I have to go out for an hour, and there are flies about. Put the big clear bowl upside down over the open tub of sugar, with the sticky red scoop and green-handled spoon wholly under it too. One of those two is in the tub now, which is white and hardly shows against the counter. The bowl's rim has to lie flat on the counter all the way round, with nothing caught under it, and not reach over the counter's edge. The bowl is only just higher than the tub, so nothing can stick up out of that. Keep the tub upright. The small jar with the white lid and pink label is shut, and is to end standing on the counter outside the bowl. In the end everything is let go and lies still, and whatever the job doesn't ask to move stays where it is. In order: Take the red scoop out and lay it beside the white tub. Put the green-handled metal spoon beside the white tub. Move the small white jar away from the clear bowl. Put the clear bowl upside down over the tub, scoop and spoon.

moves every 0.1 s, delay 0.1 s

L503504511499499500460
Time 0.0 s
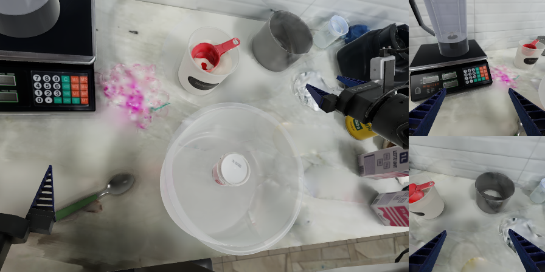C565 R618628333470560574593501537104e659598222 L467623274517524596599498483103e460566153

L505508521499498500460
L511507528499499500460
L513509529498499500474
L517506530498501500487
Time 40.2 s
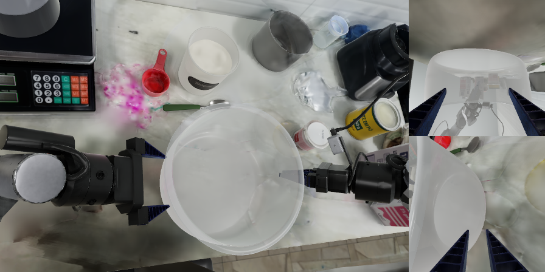C565 R606661281431569524572561534030e675558231 L533658272581558508490499600103e444599211

R492488497 L507488500
R491480496 L506480500
R490472497 L505471501505500496500
R490468497499498502500e500476498 L504466500510500494500
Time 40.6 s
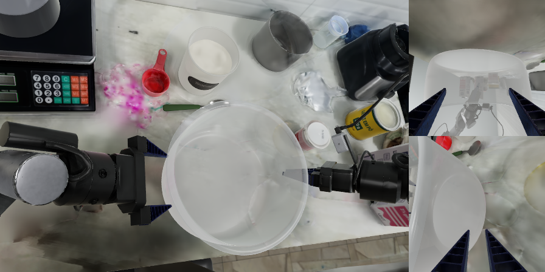C565 R606655281433570525574559533028e675551232 L533652272581558510490497599104e443597209

R488468497498497502500e498476500 L502467499514500492500
R487470497498497502500 L501469499517501491500
R485471499497498502500 L499471500517501491500
R485472499497498501500 L498472500516501492500
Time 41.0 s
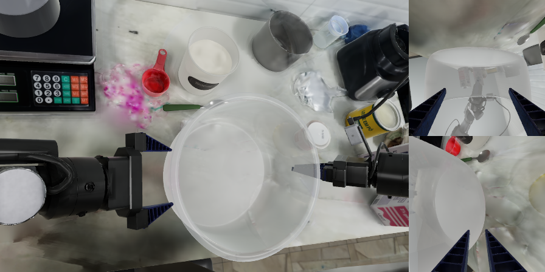C565 R605645282433570523573560532028e674542233 L532642272585548520490477597104e442595201

R483472500497497501500 L496473500517501492500
R483474501497496502500 L496473500517502492500
R482474502497496502500 L494475501516502493500
R481474501496497501500 L493476502517502494500
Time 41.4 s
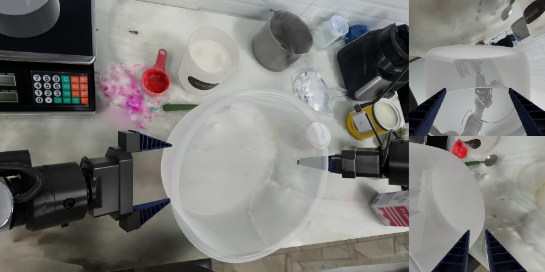C565 R601634284433572518573561531027e672534235 L528631273590532529489451587104e446597193

R481475501497496501500 L493478502517502494500
R481476502497496501500 L493478502517503494500
R481477502496496501500 L493479502517503495500
R480478502496496502500 L492479503518503496500
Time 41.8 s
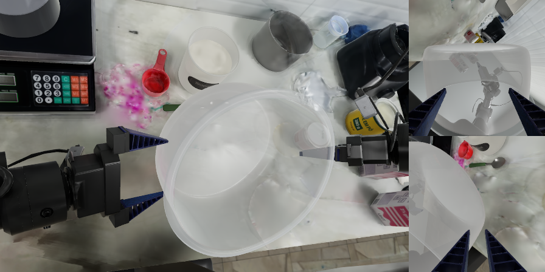C565 R596626286433574512573561530027e671534236 L523623274593520532490431572104e449600190

R481479504497497502500 L493479503518504496500
R481479505497497501500 L493479503518505496500
R486486502498498502500 L498486502510503497500
R491493499500498503500 L502493501503501498500
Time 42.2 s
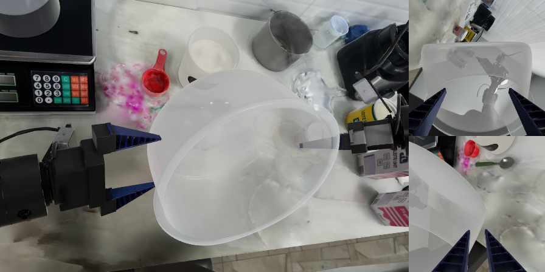C565 R592620288434574507573562529027e673540237 L520618275594511531491418556104e451602191

R493497496 L504496499
R493497496 L504496499
R493497496 L504496499
R494497496 L505495499
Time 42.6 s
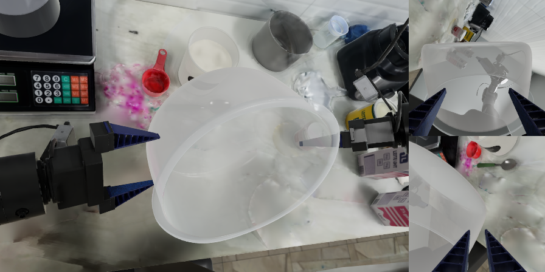C565 R592620288433574507572563530027e673542238 L519618275595510531491417555104e451603191

R494497496 L505495499
R494497496 L504495499
R489491499498499501500 L500489500508503498500
R484484502496498501500 L495483502517505498500
R481481505497497501500 L493482504519506498500
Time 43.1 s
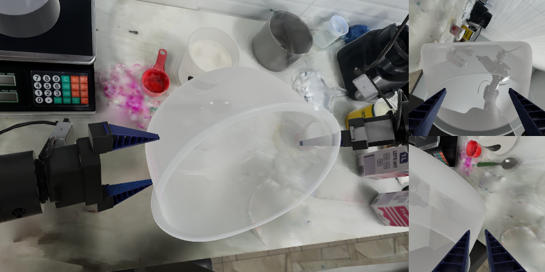C565 R590618289434575505573563528027e673543239 L518616275595508529492413548104e451603193

R482483505497498501500 L493483504519506499500
R483484504497498502500 L494484504519506500500
R483484503497497502500 L494484503519506500500
R484485503497497501500 L495485503519507501500
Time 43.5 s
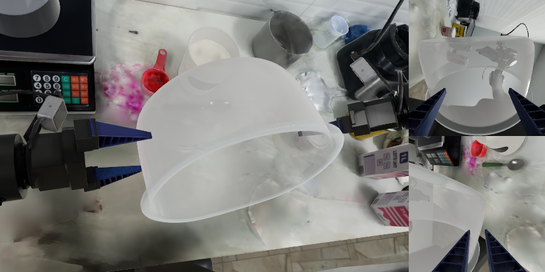C565 R585612291435576499573563527027e671550246 L514610276598502522497402519104e451605200

R485487503497498501500 L496486504518507501500
R485488503497498502500 L496487504519507502500
R486489502498498502500 L496487503519507503500
R487490501498498501500 L498488503518507504500
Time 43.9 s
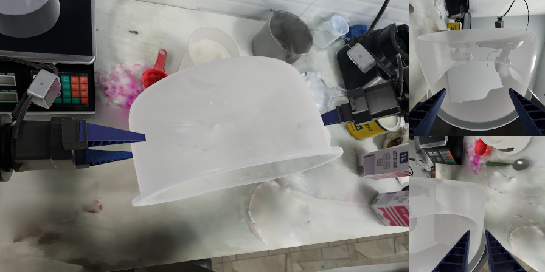C565 R582608294435576495573564526027e668554251 L511605278599502512503400493104e450605208

R488491500 L499489503518507504500
R489491500 L499490502518507504500e489489516
R490492499498499502500 L500490502518507505500e487486515
R492494498 L502492501517507506500
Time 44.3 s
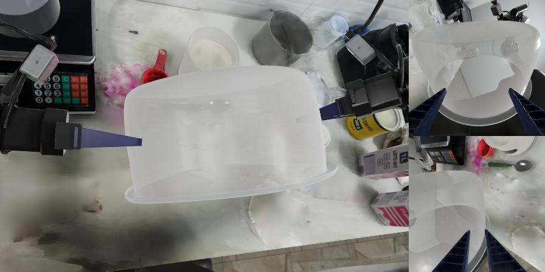C565 R580606294436577493573563525027e667555254 L509602279599509505510406467104e447602215

R492495498 L503493500518508506500
R493495497 L504493500518508506500
R493496497 L504493500517507507500e489485509
R493497497 L504494499518507507500e487482506
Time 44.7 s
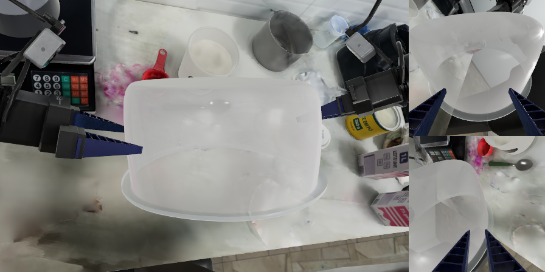C565 R580605294436577493573563525027e666555255 L508601279598521499516419443104e444598220

R493498498 L505496499517507507500
R493501498501499502500 L505498499516506508500
R493502498 L505498498517506508500
R493503497501499502500 L506499498517506508500e491487500
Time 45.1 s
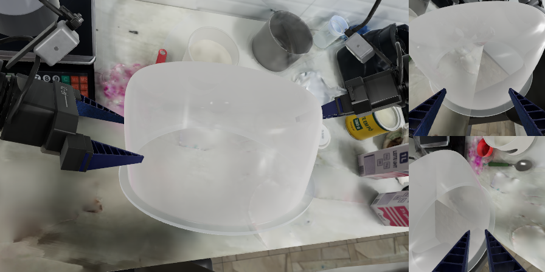C565 R580606295436577493573563525027e666555255 L508602279594533497521435427104e440593221

R493504498502499502500 L506500499517506509500e490485498
R493505499503499503500 L507504498516506510500
R494506501503499503500 L508504500516505509500
R494505505503500503500 L508502504517504509500
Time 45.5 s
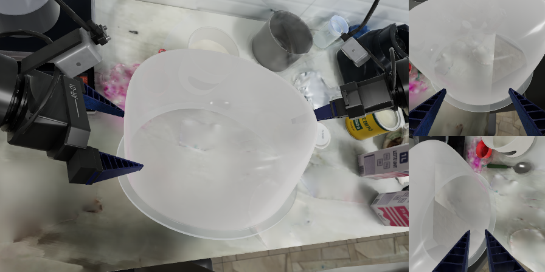C565 R580609295436577496573563528026e667556254 L509604279587549500524458413104e437588221

R494505508504500503500 L508502507516504510500
R494505511504499503500 L509502510516504510500
R495505514504499503500 L511502513516504510500
R495503518505500503500 L511502516516503510500
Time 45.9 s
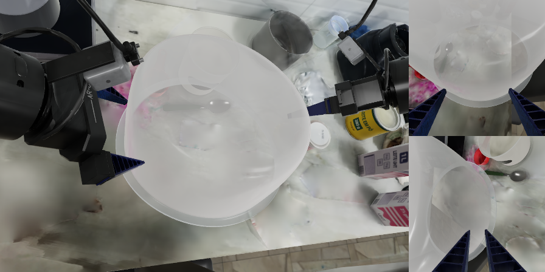C565 R581613300435576500572561532026e667558254 L509607284577563510526483405104e436586222

R495501521506500504500 L512500518516502511500
R496499525507499504500e494515507 L513498522511502509500
R497497528507500504500e492516509 L514496526508502506500
R496495532507500504500 L514496530504502504500
